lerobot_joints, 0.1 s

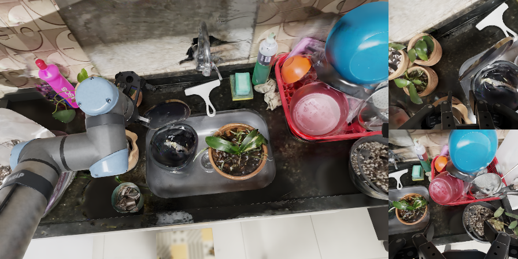R joints -73 -54 -113 -78 81 15, 373 -373 414, 45 -3 -89, 0 -100 3, 87. L joints -81 -86 -122 -43 91 27, 509 250 199, 32 6 -95, -29 -94 -16, 34. Camera 154 6 895, 41 7 -91, 3 -100 -7
{"right_j1.pos": -72.7, "right_j2.pos": -54.1, "right_j3.pos": -112.8, "right_j4.pos": -78.0, "right_j5.pos": 81.1, "right_j6.pos": 14.7, "right_grip.pos": 100, "left_j1.pos": -81.5, "left_j2.pos": -85.5, "left_j3.pos": -122.3, "left_j4.pos": -43.3, "left_j5.pos": 91.1, "left_j6.pos": 26.8, "left_grip.pos": 39}

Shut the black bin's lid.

{"right_j1.pos": -72.7, "right_j2.pos": -54.1, "right_j3.pos": -112.8, "right_j4.pos": -78.0, "right_j5.pos": 81.1, "right_j6.pos": 14.7, "right_grip.pos": 100, "left_j1.pos": -82.7, "left_j2.pos": -94.5, "left_j3.pos": -108.2, "left_j4.pos": -59.8, "left_j5.pos": 85.6, "left_j6.pos": 48.9, "left_grip.pos": 39}
